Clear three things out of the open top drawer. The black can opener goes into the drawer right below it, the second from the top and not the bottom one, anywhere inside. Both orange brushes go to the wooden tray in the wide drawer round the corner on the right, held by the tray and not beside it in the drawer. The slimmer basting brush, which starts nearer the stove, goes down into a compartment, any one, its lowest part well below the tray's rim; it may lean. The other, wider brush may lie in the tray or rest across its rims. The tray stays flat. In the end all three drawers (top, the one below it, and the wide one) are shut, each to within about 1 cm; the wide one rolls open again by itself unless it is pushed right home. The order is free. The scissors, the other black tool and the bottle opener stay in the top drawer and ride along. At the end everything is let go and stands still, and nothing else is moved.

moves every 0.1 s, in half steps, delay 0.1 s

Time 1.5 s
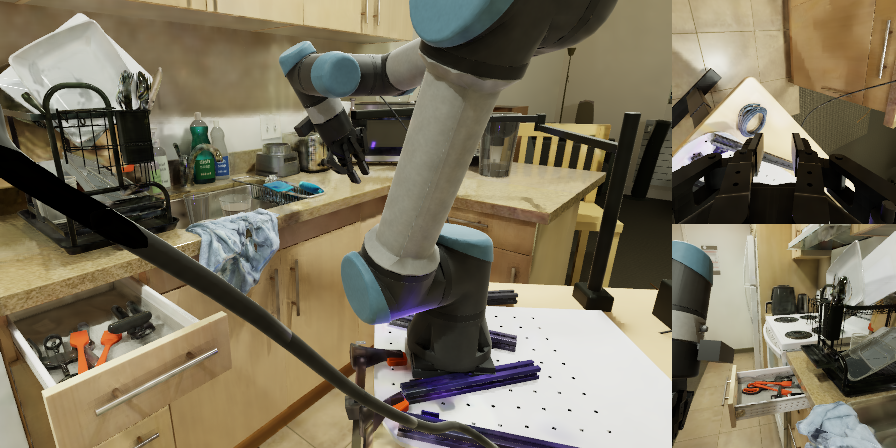C518 R520548493548584526563447557026

R588558615511502474500
R587558614513500475500
R587558614513502475500
R586558611513502475500
R589562610511502474500
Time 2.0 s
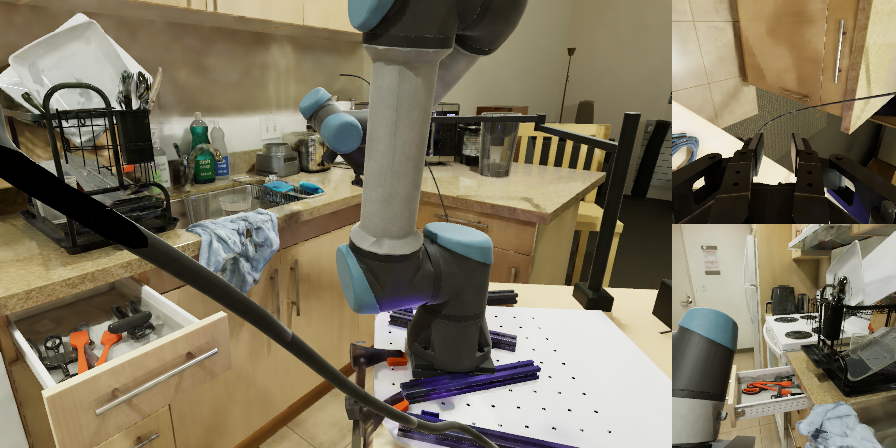C518 R539560520563570534551429549026

R588564608511502474500
R590566606518504471500
R590566606524506468500
R591568604531508466500
R590570602531508466500
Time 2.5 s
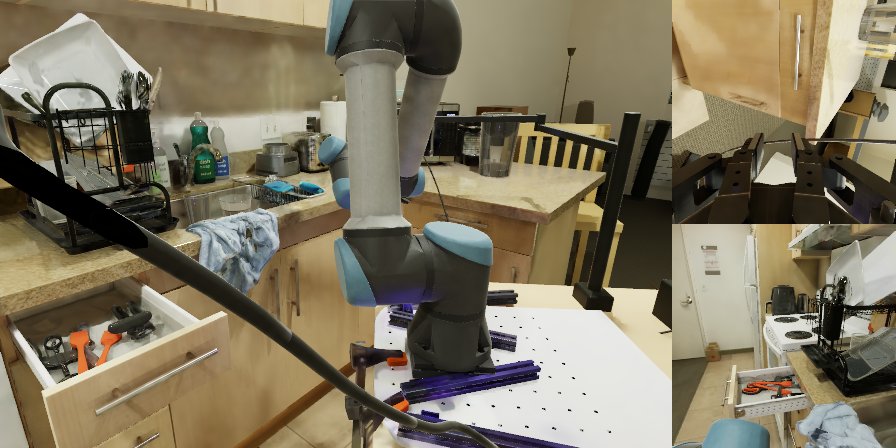C518 R559573546578547541534413535026

R591572600532508464500
R590572599531508466500
R591576597531508466500
R589578596531508466500
R586580594532496464500
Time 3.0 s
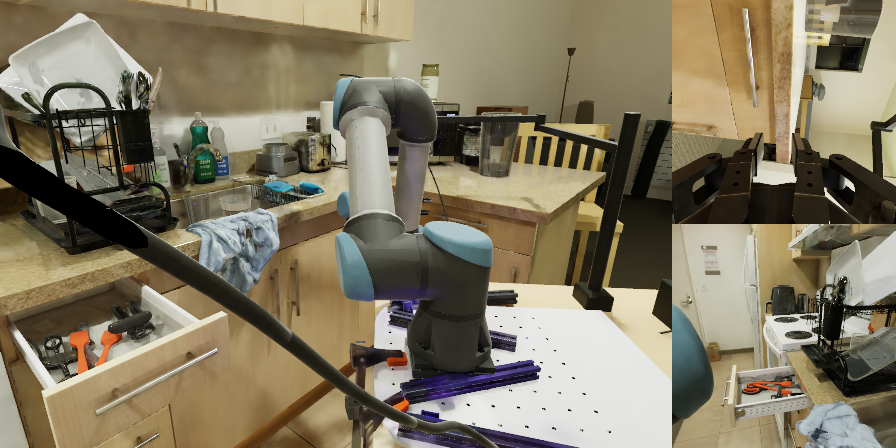C518 R579589570589512545509401508026

R583580591532482461500
R579582589531470458500
R577582590530466457500
R571582583529464459500
R568580581526464459500
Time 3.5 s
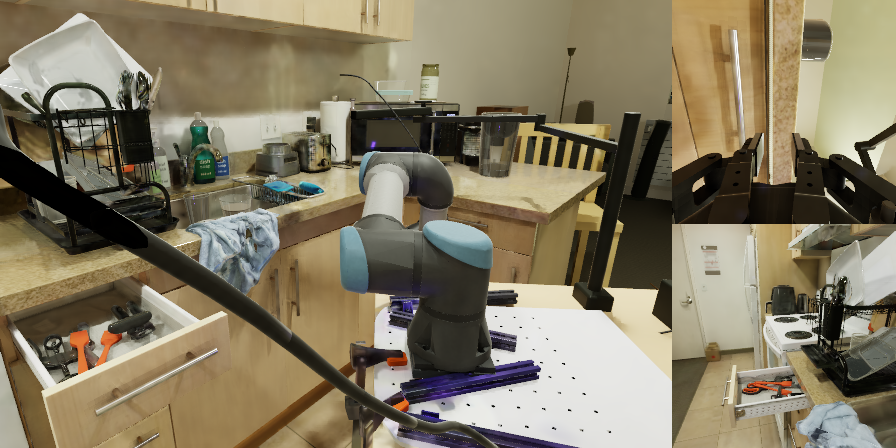C518 R597606591577472557480404480026

R553564561522472469500
R540550545516482477500
R519526518507492490500
R510516507
R501506498
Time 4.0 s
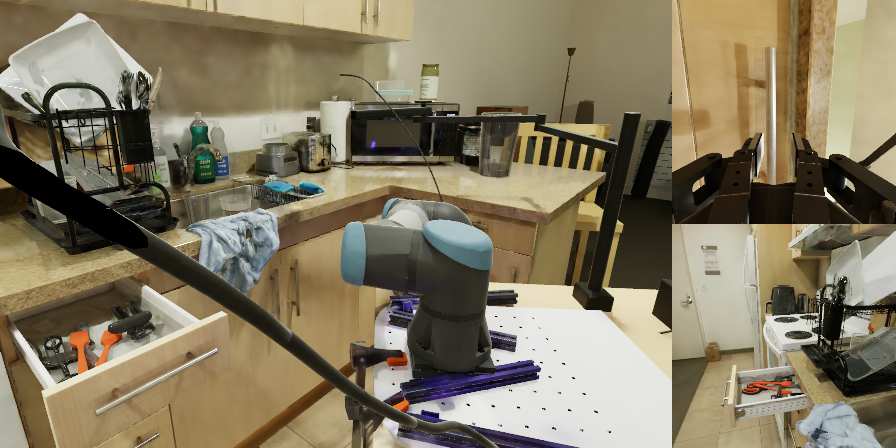C518 R607617602559450563466414463026

hold
R503504499
R503504499
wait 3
R510496510
R520490521
R529484532
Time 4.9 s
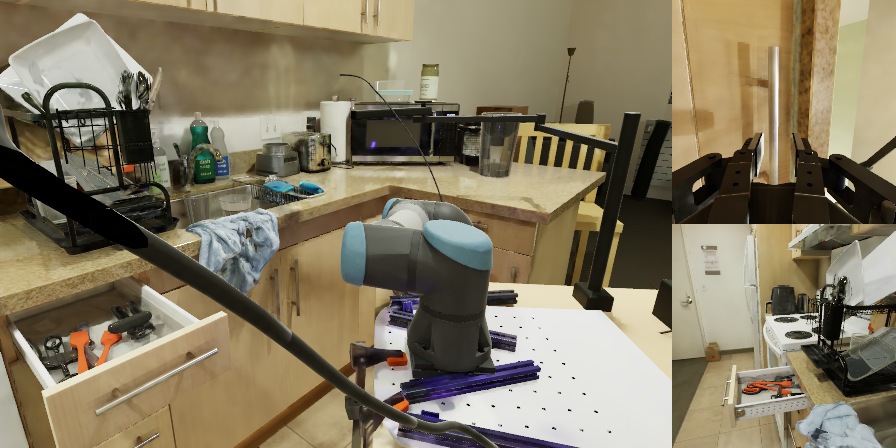C518 R608617603559450564467413463026

R531482536
R527480531
R523480523
R517480517
R516476519
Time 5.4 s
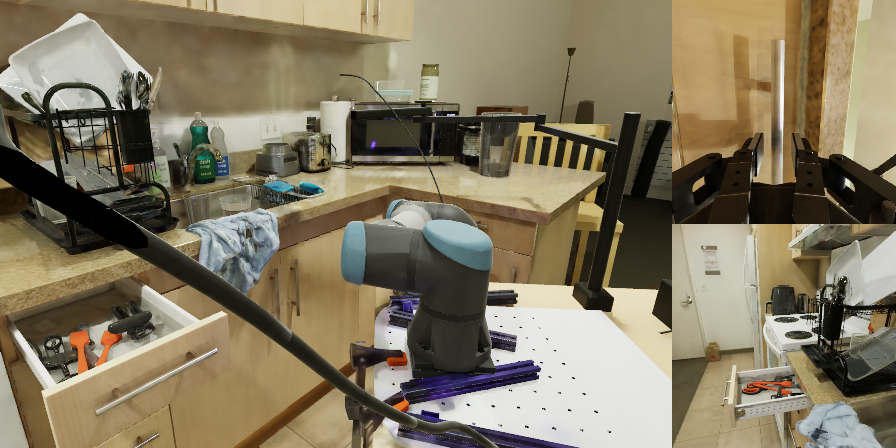C518 R614613610559451564467413464026

R511480512
R505486506
R502488501
R501488503
R501490503
R501490503
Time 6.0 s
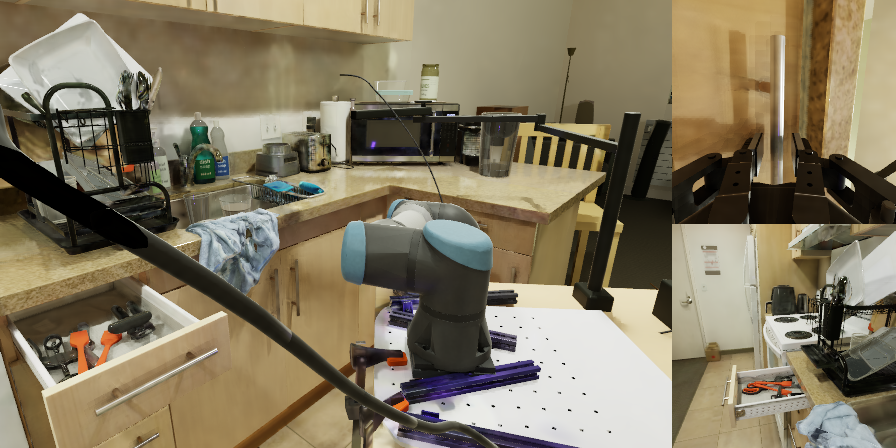C518 R615612612559451564467413464026

R500492500
R500494500
hold
hold
hold
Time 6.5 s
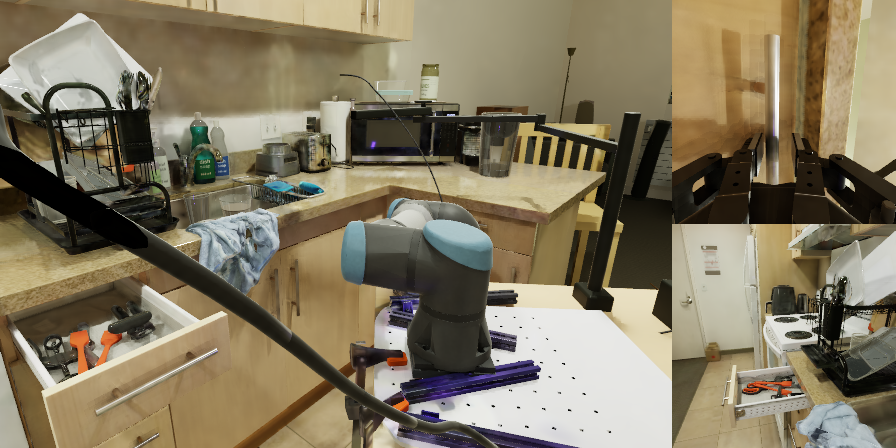C518 R615610612559450564467413463026

R495498497
R490498490
R481498482
R473498476
R464498468
R457496460
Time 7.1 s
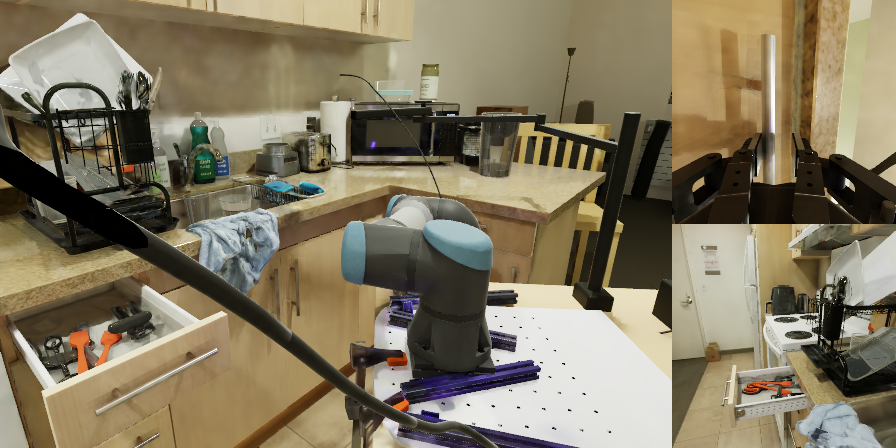C518 R613611608559451564467413464026

R453496455
R453496455
R448502452496500502500
R445506450493502507500
R417510437481506521520
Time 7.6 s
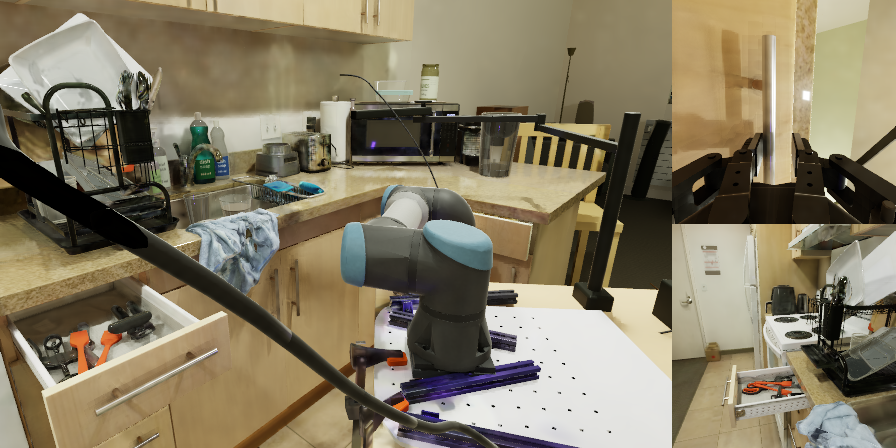C518 R603611598560452564467412465026

R393510430473512532520
R371502420461514541519
R368496420460516543507
R381458420456516542500
R398426422456518542500
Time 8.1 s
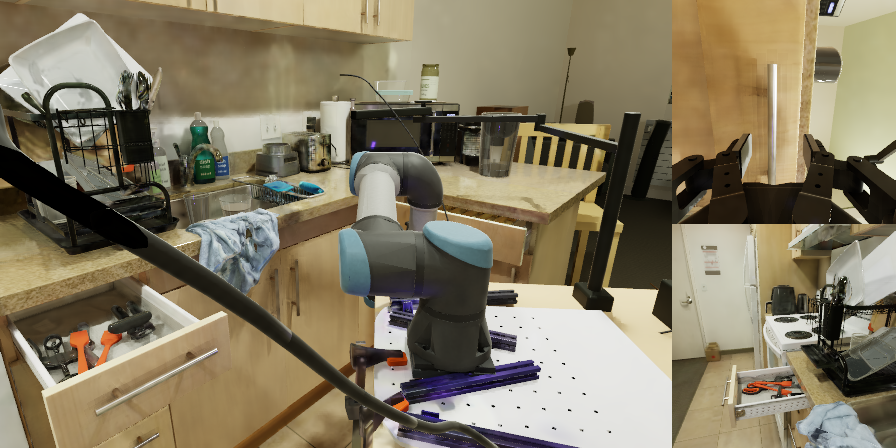C518 R579612581575488565491401492046

R415396419454516541500
R421392418455516540500
R429400419448502532500
R437412419445488527500
R442426416440472524500
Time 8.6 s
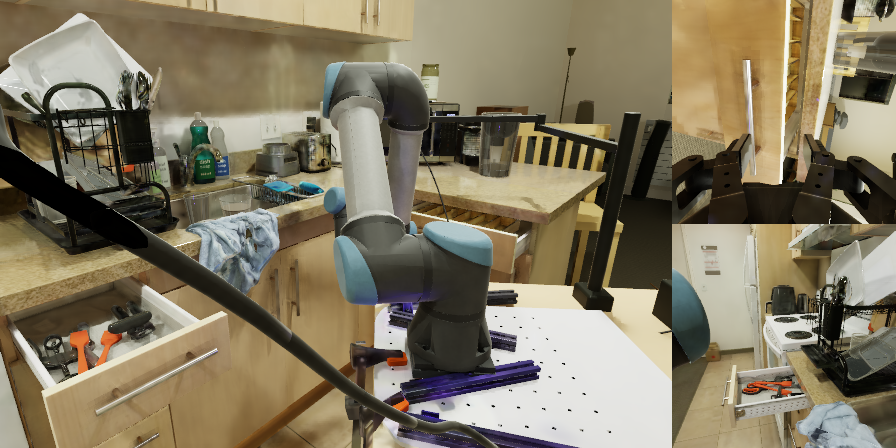C518 R560591563577535553522407530046

R443432414440468524500
R446440416441468522500
R451444420444472522500
R465458439458478515500
R476468454470484511500
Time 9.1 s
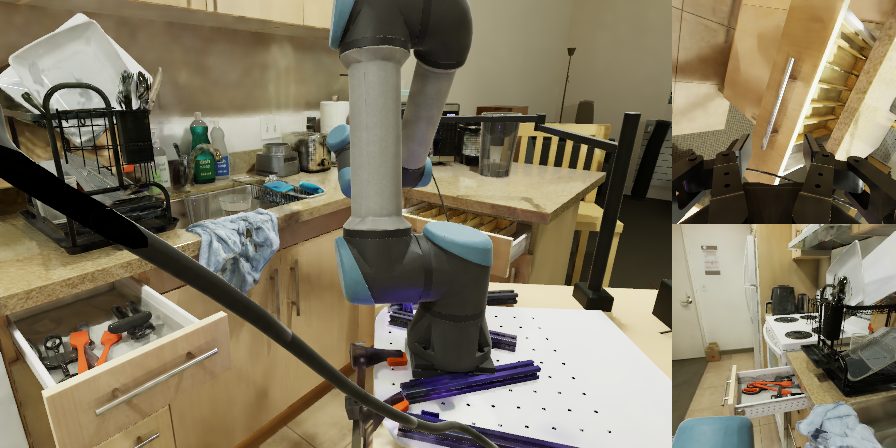C518 R548576544556571544524436573046

R490488479487492505500
R497494491493498503500
hold
hold
hold
